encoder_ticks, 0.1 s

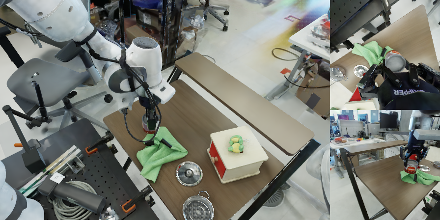R joints 37 22 -26 -134 20 153 22, 505 84 103, -1 0 -100, 45 89 0, 65. Camera 224 -409 806, 38 54 -75, 82 -57 0
2474,2299,1752,525,2272,3784,2303,65

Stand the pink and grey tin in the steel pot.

2443,2279,1735,498,2260,3795,2248,25
